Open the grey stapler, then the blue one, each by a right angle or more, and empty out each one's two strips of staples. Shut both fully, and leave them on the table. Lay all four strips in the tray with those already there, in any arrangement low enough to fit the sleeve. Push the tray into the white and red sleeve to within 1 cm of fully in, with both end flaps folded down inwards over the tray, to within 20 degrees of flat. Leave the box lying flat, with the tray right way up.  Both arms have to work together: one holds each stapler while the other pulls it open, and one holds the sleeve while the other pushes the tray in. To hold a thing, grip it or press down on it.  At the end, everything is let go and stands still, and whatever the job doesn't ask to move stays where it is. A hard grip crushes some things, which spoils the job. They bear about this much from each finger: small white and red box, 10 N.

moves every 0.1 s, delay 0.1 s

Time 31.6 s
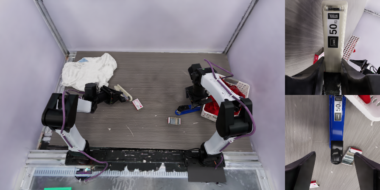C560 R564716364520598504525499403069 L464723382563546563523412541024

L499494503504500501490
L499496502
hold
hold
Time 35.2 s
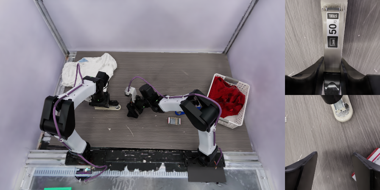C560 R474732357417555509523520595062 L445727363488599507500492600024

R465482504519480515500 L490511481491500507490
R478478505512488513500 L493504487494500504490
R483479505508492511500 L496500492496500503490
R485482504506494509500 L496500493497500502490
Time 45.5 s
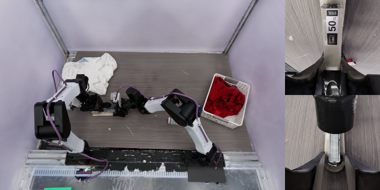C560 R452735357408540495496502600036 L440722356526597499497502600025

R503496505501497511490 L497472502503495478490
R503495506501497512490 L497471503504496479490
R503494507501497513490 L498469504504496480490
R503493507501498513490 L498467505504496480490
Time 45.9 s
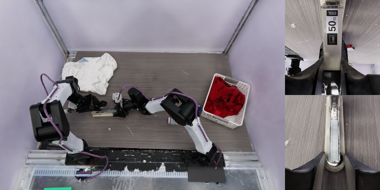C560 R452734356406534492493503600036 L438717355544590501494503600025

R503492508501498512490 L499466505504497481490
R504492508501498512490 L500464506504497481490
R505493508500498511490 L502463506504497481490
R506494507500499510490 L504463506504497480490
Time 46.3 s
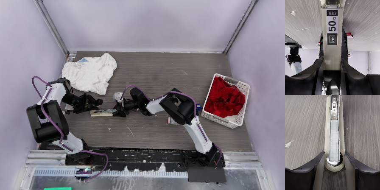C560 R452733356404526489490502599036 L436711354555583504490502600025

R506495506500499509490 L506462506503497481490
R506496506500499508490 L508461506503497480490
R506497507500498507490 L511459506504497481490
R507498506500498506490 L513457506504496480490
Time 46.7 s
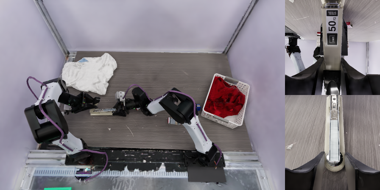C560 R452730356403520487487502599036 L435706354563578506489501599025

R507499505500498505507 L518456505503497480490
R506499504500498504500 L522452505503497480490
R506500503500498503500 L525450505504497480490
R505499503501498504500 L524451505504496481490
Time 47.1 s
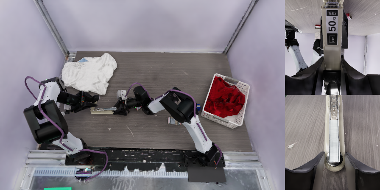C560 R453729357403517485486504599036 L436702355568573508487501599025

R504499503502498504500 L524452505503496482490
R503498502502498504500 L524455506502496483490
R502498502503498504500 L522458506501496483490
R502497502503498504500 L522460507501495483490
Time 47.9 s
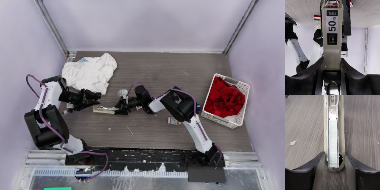C560 R455730357403517483484506598037 L442695355571570510486500599025

R499494502504499503500 L515466507501496485490
R499495502503500503500 L514468507501496485490
R499495502503500502500 L513469507501496486490
R499495502503500502500 L513469507501496486490
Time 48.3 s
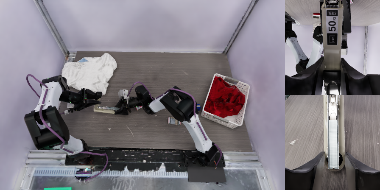C560 R455730357403515482483504598036 L443694355572569511486499599025

R499496501 L512471506501496486490
R499497500 L510475504501497487490
L508481503501498489490
L507485502501498491490
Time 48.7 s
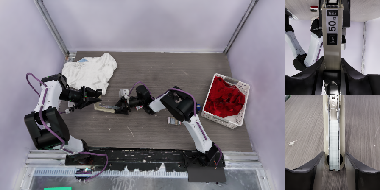C560 R455728358402513482482502598036 L444690356575565512484500599025

L505489502501499493490
L504493502501499495490
L502496501501500497490
R501502501 L501498500
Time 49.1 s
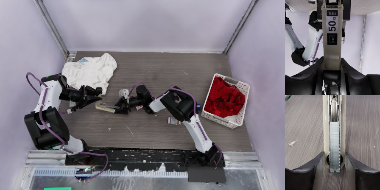C560 R455728358402513482482501598036 L446687356579560513482501598025

R501502501
R501502500
R501502500
R501502500
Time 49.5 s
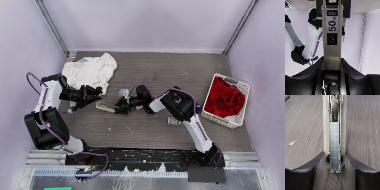C560 R455728358402513482482500598036 L446686356580559514482501598025

R501502500
R501502500
R500502500 L499502500
R500502500 L499502500
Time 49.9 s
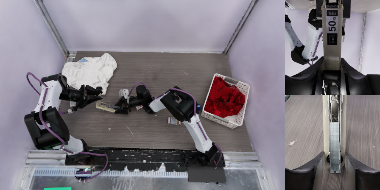C560 R455728358403514482482500598036 L446686356580559514482501598025

R500502501 L499502500
R500502501
R500502500
R500502500
R500502500499500499520
R500502500499500499520
R500499499499499501516
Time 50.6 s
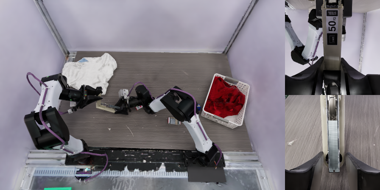C560 R455730358403516484484503599047 L446686356580559513482502598025

R498493498502497504500 L498502501
R498491498503497505500 L499502502
R497491498503497505500 L499502502
R498492498503497504500 L499502501
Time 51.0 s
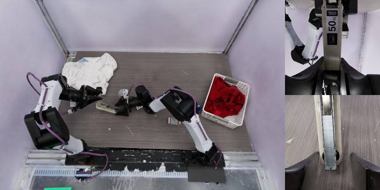C560 R455730359403517485486504599055 L446686356580559513482502598025

R510489500502497503500 L498502502
R523486503 L499502502
R537483505495503499500 L499502501
R544474508492508497500 L499501501
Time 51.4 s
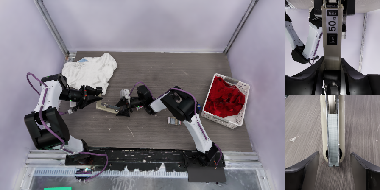C560 R459730358403516483483505598055 L446686356580559513482502598025

R544468507485516494500 L495496496511503498490
R541470504478521490500 L492491490521506494490
R541480503471525486500 L493494484530509492490
R543490505467529484500 L497499477535510491490
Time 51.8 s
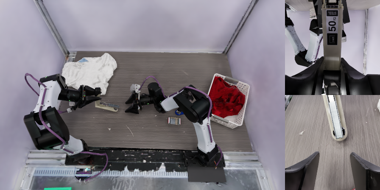C560 R472722360402519494497518598055 L444685356580557517485491598025

R545497505464531482500 L506510472537511492490
R549501506463533482500 L509515473540510494490
R549501504463534482505 L510525478543508496490
R550503502463535482505 L511532482545506499490
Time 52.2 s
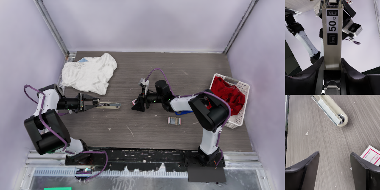C560 R484717361406532512526545586056 L444690348586545525493462592025

R552505501464535482507 L513540486545504501490
R554507499464536482500 L514544489544502503490
R556509498464537483506 L509529497534501502490
R556510496465537483500 L504516503524501502490
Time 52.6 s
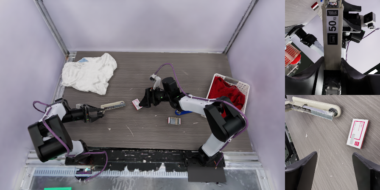C560 R497714363417549528555562556063 L448703341587535535496433574025

R556509496466538483505 L500504507515501502490
R556506496467539483500 L501501504509501500490
R556501498470539483500 L503500499505501498490
R556497499472540484500 L504499498503501497490
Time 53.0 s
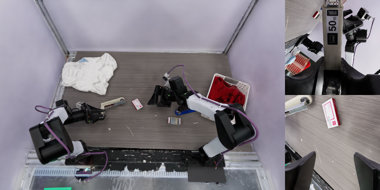C560 R512716363436569535576564512068 L448706343585533540499423564025

R558497498474540483500 L504499497502501496490
R559498496474541483500 L503498497501501497490
R560499494475541482500 L502498498
R561499493476541481500
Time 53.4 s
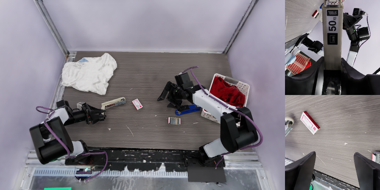C560 R526715365459584536579552468068 L448706342586531540499422563025

R562499492477541480500
R563500491477542479500
R564503490477542478500
R565507487477542477500
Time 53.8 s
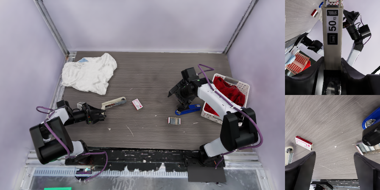C560 R541713366484594530564534431068 L449705342587530540498422562025

R566507486477542476500
R567505485478541475500
R551502485483530480500
R534500483488518485500
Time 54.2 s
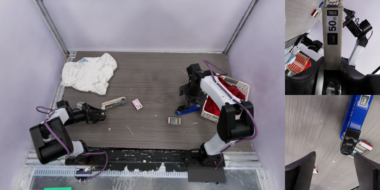C560 R557715367508599515535511407068 L449705342587530540498422562025

R520498483491508489500
R513497485493503492500
R512497488494502493500
R511498489495501493500
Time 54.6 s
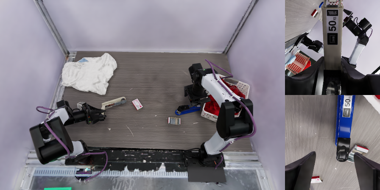C560 R562716366515599509525505403068 L449705342587530540498422562025

R509498490495500494500
R506499492496500496500
R503500494497499498500
R501500496
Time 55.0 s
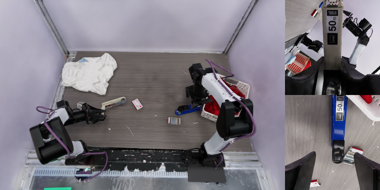C560 R564715364520598505524500403068 L449705342587530540498422562025

hold
hold
hold
hold
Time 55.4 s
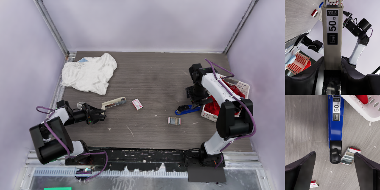C560 R564715363520598504524499403068 L449705342587530540498422562025

hold
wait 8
L499506499502501501490
L499512498504502503490
L499515497506503505490
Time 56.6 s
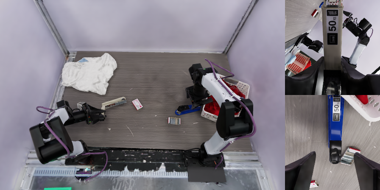C560 R564715363520598504525499403068 L449706342587530540498422562025

L499515497508503506490
L498513499509503507490
L498511500507502506490
L498511499506502506490
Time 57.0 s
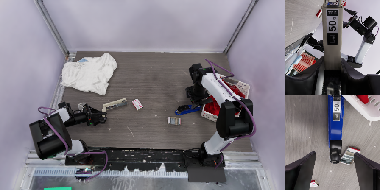C560 R564715363520598504525499403068 L449709340587530538502419558025

L498512498506502506490
L499513497506503507490
L499514497506503507490
L499512498504502506490
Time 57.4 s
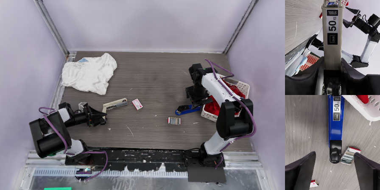C560 R564715363520598504525499403068 L449711340587530538506415553025

L498510499502501505490
L498508499500500504490
L498507499499500504490
L498507499498500504490
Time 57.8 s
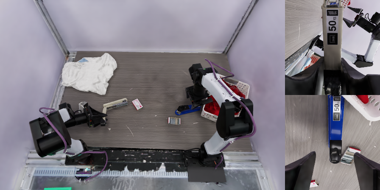C560 R564715363520598504525499403068 L449712340587530538508413549025

L498507499498500504490
L498506500498500504490
L498506500498500503490
L499506500498500503490
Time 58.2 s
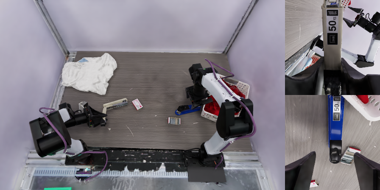C560 R564715363520598504525499403068 L449712340587530538509413549025

L499505500498500503490
L499505499498500503490
L499504499497500502490
L500503499497500501490
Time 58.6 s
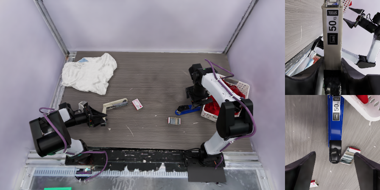C560 R564715363520598504525499403068 L449713340587531539510413548025

L500503499497500501490
L500502499
L500502499
hold
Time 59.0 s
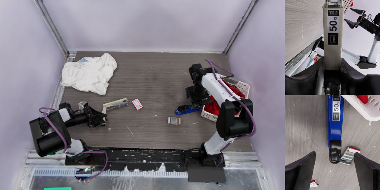C560 R564715363520598504525499403068 L449714340587532538511413548025

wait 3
L500503496504502504490
L500508492509505508490
L500511490514508511490
L500513488517510514490
